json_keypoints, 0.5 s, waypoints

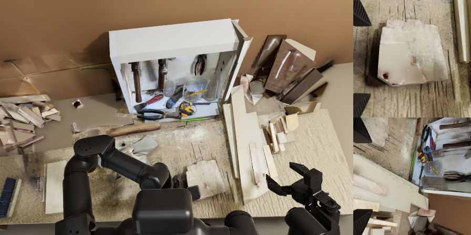R 268 -441 245, 73 33 -59, 41 -91 -1, 108. L 229 -89 61, 38 -31 -87, -92 -21 -33, 108. Camera -30 -35 1223, 48 -2 -88, -2 -100 1
{"right": {"points": [180.2, -480.8, 316.1, 242.2, -382.4, 245.8, 294.5, -499.0, 244.8]}, "left": {"points": [183.2, -52.4, 165.5, 170.1, -102.6, 39.8, 287.8, -75.9, 82.0]}}

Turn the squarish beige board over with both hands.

{"right": {"points": [181.6, -481.0, 315.8, 242.8, -382.8, 244.4, 296.1, -499.0, 244.7]}, "left": {"points": [184.8, -50.6, 163.7, 173.4, -98.7, 37.1, 290.5, -72.2, 81.0]}}
